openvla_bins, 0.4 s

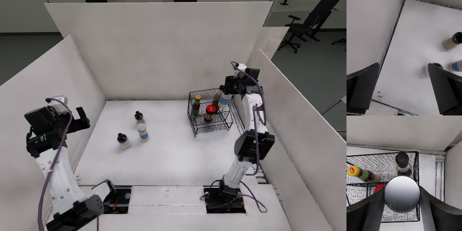R 336 -161 814, -13 -36 93, 99 -11 9, 58. L -462 32 640, -25 -37 90, 96 -22 17, 92. Camera 850, -1 -63 -77

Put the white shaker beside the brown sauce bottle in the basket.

127 137 142 129 128 128 47 128 128 128 128 128 128 255
